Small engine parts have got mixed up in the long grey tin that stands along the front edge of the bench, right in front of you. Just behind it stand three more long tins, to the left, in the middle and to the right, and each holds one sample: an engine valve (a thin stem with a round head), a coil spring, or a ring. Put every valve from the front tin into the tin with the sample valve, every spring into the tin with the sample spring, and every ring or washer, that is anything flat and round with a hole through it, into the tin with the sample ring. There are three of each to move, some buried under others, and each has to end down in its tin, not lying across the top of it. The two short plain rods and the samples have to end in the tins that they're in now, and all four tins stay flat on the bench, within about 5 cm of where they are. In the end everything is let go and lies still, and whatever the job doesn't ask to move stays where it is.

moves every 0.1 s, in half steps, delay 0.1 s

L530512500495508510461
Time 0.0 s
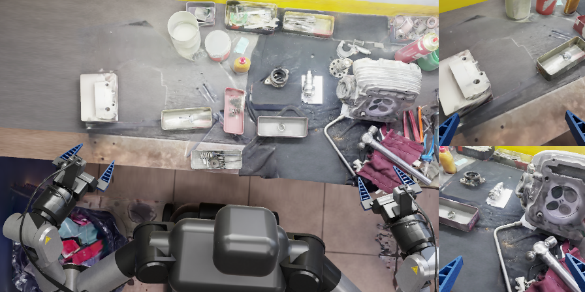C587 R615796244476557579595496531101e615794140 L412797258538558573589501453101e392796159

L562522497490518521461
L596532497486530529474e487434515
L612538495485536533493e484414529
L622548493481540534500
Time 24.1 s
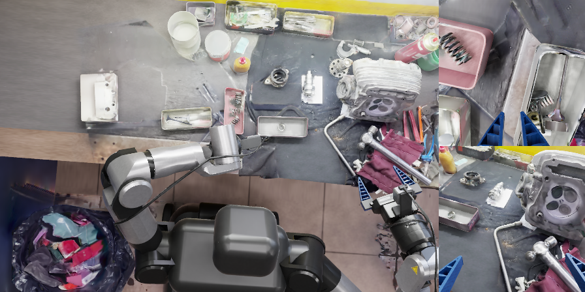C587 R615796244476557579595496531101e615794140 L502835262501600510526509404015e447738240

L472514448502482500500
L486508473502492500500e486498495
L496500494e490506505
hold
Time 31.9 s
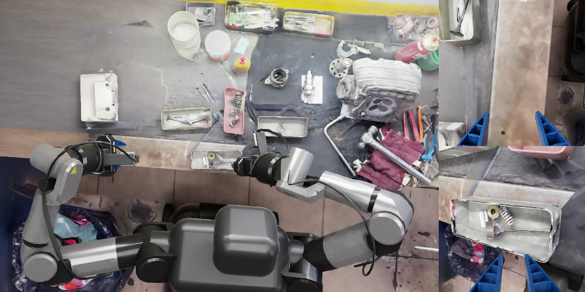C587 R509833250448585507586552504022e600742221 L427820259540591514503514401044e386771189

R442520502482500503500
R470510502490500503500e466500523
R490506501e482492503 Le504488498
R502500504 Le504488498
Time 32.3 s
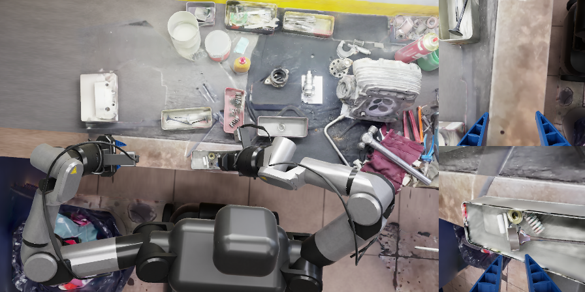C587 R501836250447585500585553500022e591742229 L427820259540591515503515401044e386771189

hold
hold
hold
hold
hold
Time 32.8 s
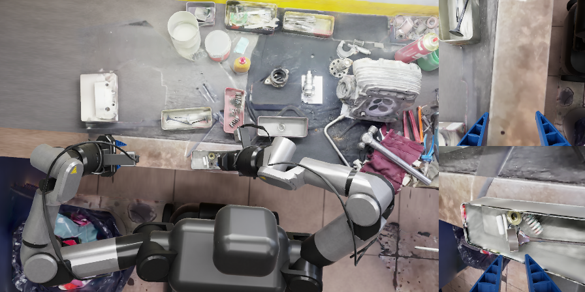C587 R501836250447585500585553500022e590742229 L427820259540591514503514401044e386770188

hold
hold
R490514501502492502500
R482526503502484504500
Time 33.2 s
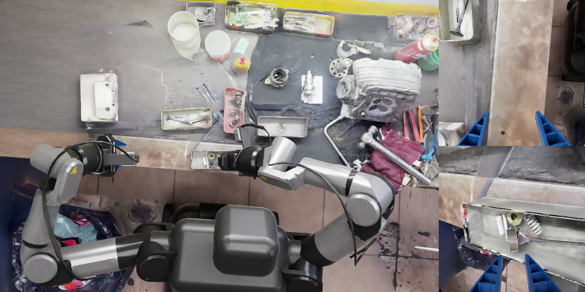C587 R501836250447585500585553501022e590742229 L427820259540591514503514401044e386769188

R480532498500488502500
R482530497e467498517
R486524495e467490509
R492520499
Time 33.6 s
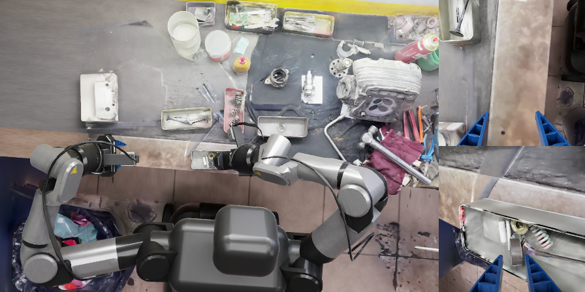C587 R497841251445584497583555507022e586744233 L427820259540591514503514401044e386769188

R496510498
R500504498
hold
hold
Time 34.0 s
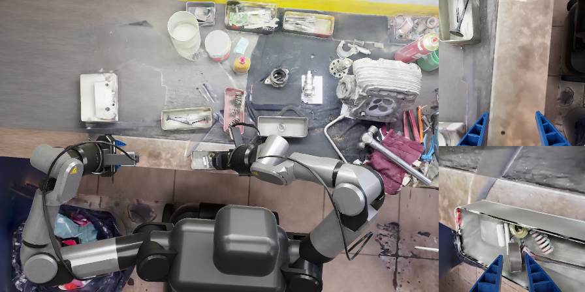C587 R496842251446584497584554507022e584744234 L427820259540591514503514401044e386769188

hold
R500502498498500500479
R500502498498500500479
R498500500500500500491
R500500500500500500491
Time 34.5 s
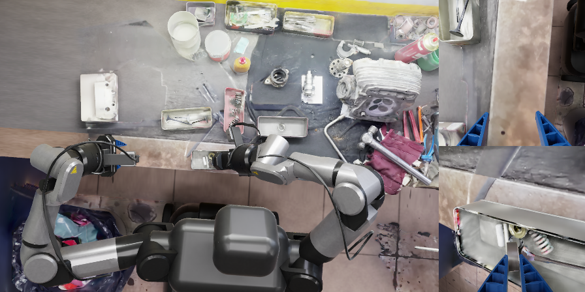C587 R497843251446584497584554507010e585744234 L427820259540591514503514401044e386769188

R500500500500500500491
R508488499
R516474501
R518462503
R516458503
R514456505508490499491
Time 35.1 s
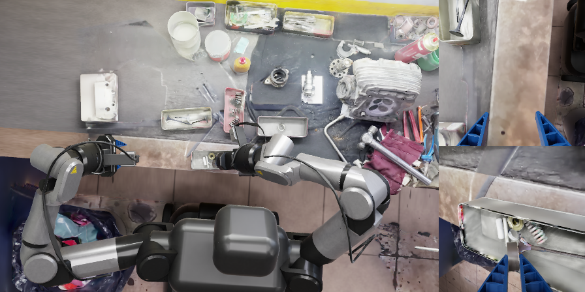C587 R500838250446584497584554506010e588743231 L427820259540591514503514401044e386769188

R514456505516478497491e510482475
R515470509525462492491e501486486
R517486509531452490491
R517494507531446490491
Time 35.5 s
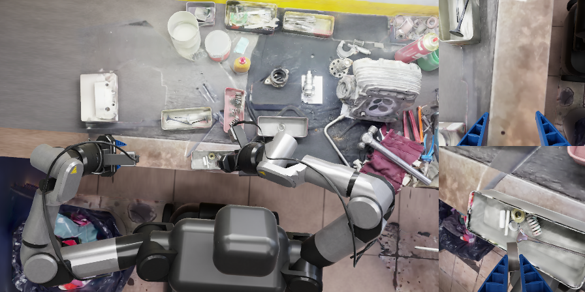C587 R504831251452588497581545537010e590741228 L427820259540591514503514401044e386769188

R519496507529446490491
R519494507529446490491
R521494506527444488491
R521494506525444488491
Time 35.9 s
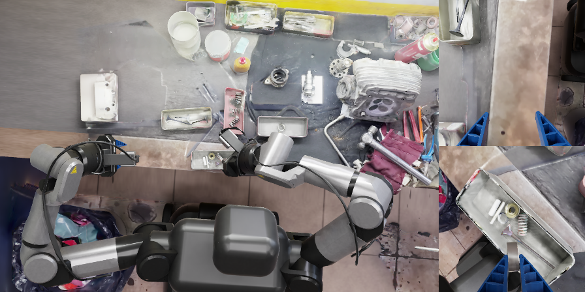C587 R508831252460592498564529571011e590741228 L427820259540591514503514401044e386769188

R519496507523444488491
R518496505521444488491
R518496505521442488491
R518496505519442486491
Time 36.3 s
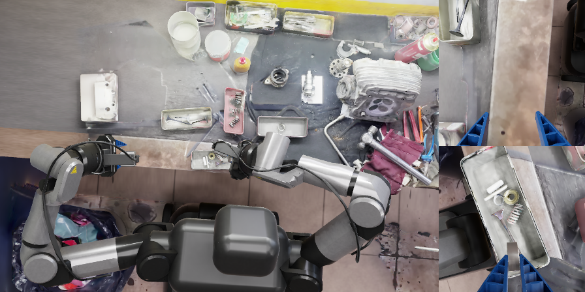C587 R513830253469595499529510595011e590742229 L427820259540591514503514401044e386769188

R518498505517444487491
R508498503510470493491
R502500502502494500491
hold
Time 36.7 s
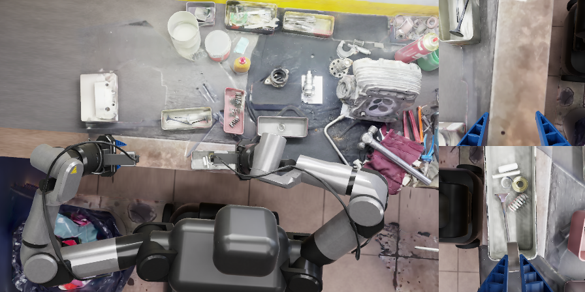C587 R515830254476597500500500600011e590743230 L427820259540591514503514401044e386769188

hold
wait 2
R523498514506496502491
R546498529512492503491
R576498544516490505491
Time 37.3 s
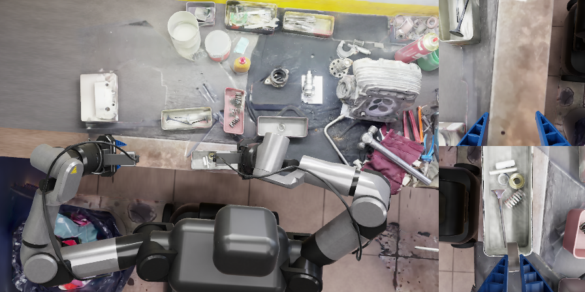C587 R520829257475597504496495600011e595744227 L427820259540591514503514401044e386769189

R592500553521486506491
R603500560525488508491 L532506500503514508477
R605502560525488508491 L562514497507526515476e506474526
R607500560525488506491 L598520496510542521486e512464551
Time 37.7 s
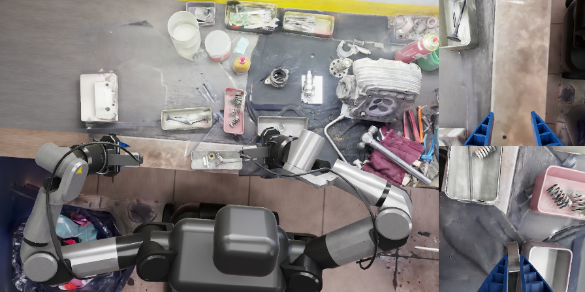C587 R539829269469593518484477596011e610751217 L434821259537592514493517402023e388767193

R609500560524488504491 L618528493510552527500
R601502558526488504491 L630530492508558527500
R596506555526488504491 L632528492508560527500
R569532535514496503491 L632528492506560528500
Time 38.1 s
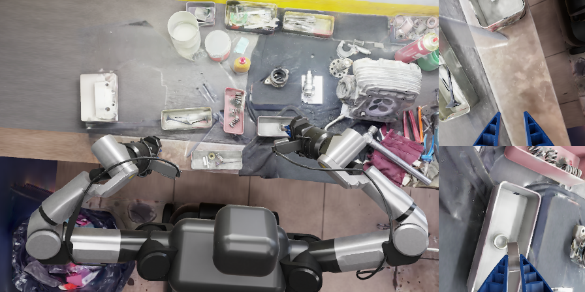C587 R560829282463587532473457586011e621758207 L459827258522597508453518413021e396758213

R542556521 L634528492504562526500
R516564505 L618524493502562524500
R506562500 L600520496500558522500
R500550496 L594522499499542518500
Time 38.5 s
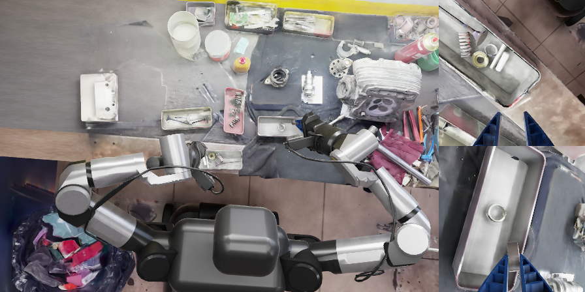C587 R565839285463586534475455586011e623761205 L484832256507600502418507443021e418751237

R500538496 L594526499499528512500e622480551
R500520498500498500514 L578524498499522508500e601482530
R500510496500498500510 L556520502499518508500
R500506496498500500507 L528510502498510504500
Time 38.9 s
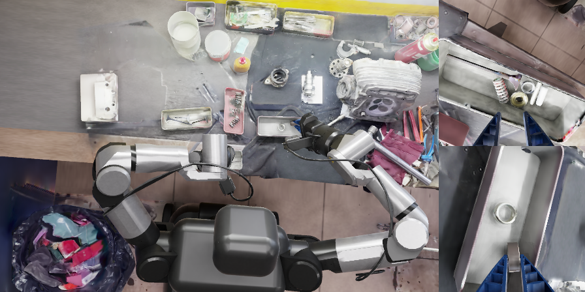C587 R565844284463586534474455586020e623762206 L500837256501600500409501458021e437748247

L508502501
hold
hold
hold
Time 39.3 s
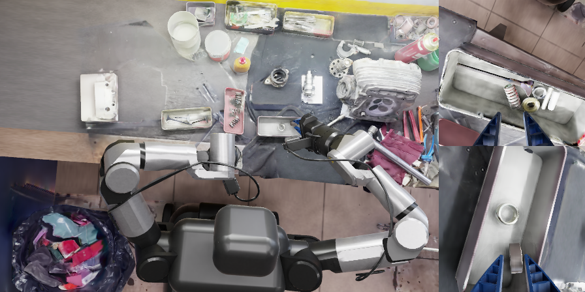C587 R565844284463586534474455586020e623762206 L501837256500600500409500460021e441749248

R504480496
R509460491
R513430493
R515418489
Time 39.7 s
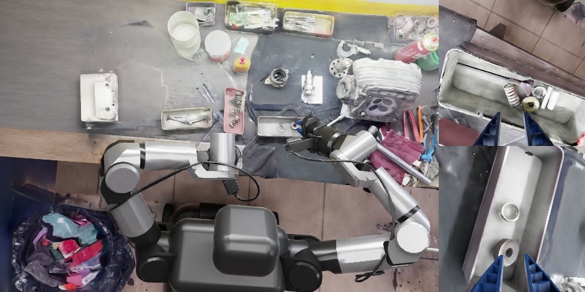C587 R567838282463587532474458587020e624762203 L501837256500600500409500459021e441749248

R513420467492510505525
R512432443479520510525
R508446425471528512514
R508454417467532513500
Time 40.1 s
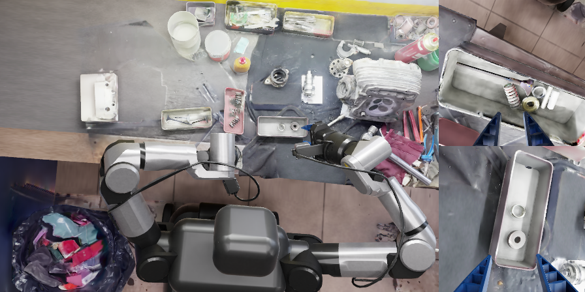C587 R569826272462589525486468594044e625761196 L501837256500600500409500459021e441749248

R505466431473524508500
R502474452480516506500
R500486476490508503500
R502492496
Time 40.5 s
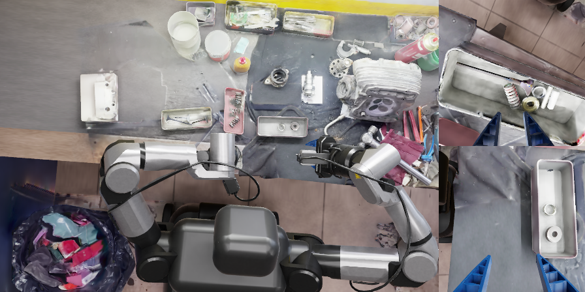C587 R570821259460591514503487599044e626762191 L501837256500600500409500459021e441749248

R500496502
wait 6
L500520500
L500538500
L498544498
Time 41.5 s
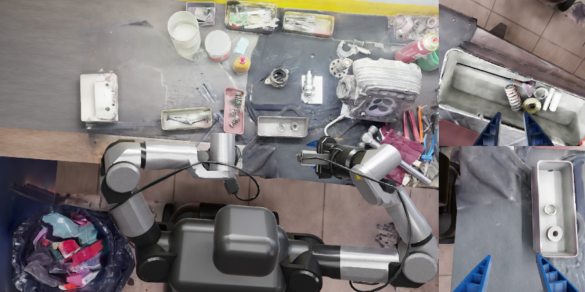C587 R570820259460591514503486599044e626762191 L501841256500600500409500459021e441750249

L498538500
L498530500
L500522498
L500512498
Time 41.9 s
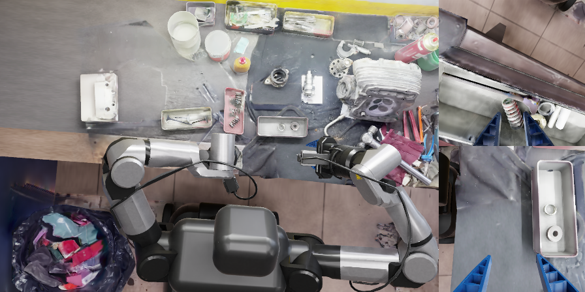C587 R570820259460591514503486599044e626762191 L501847256500600500409500459021e442752250

L500504498
hold
hold
L500502500502500500479
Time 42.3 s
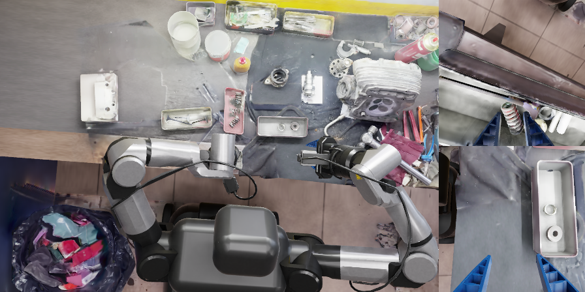C587 R570820259460591514503486599044e626762191 L501847256500600500409500459021e443753251

L500502500502500500479
L500500500500500500487
L500500500500500500487
L500500500500500500487
L500488500
L500474500
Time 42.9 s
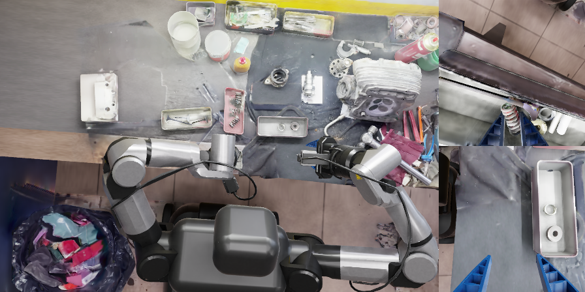C587 R570820259460591514503486599044e626762191 L501847256500600500409500460014e443752251

L502462504
L502458504
L502454502
L502450502
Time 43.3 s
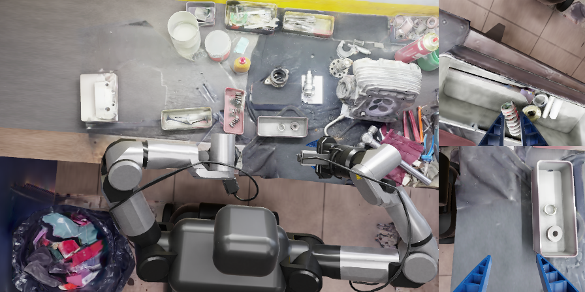C587 R570820259460591514503486599044e626762191 L501841256499600500409499460014e442750249

L502468504
L502486504e501488492
Le502490494
hold
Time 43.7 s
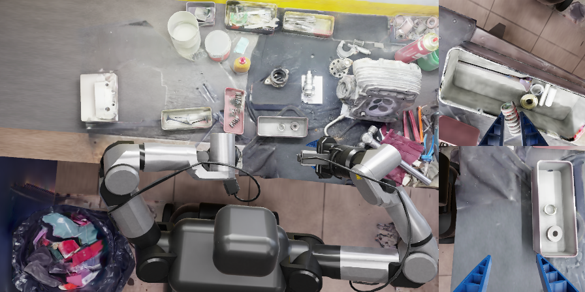C587 R570820259460591514503486599044e626762191 L501836256499600500408499460014e441747247

hold
hold
L508496529502480494490
L516492557501462490490
L519490585499446486490
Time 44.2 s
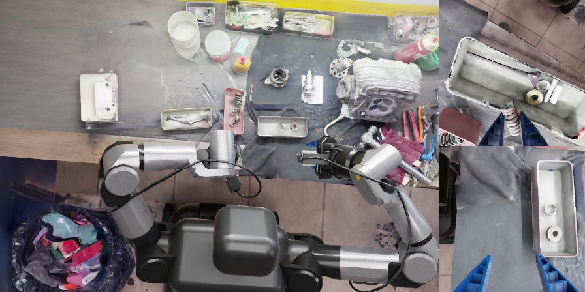C587 R570820259460591514503486599044e626762191 L503835262503600501415503448014e441748247

L523490596499438484490
L524490602497436482490
L526490600495436482490
L524492600493436483490
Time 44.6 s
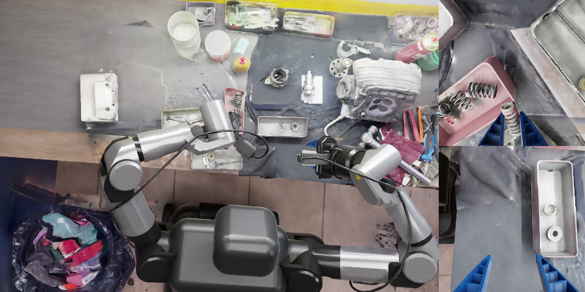C587 R570820259460591514503486599044e626762191 L508832282515599503449511415014e443751250

L525492596490440481490
L520512575493454485490
L514532555493466490490
L506556524496484496490
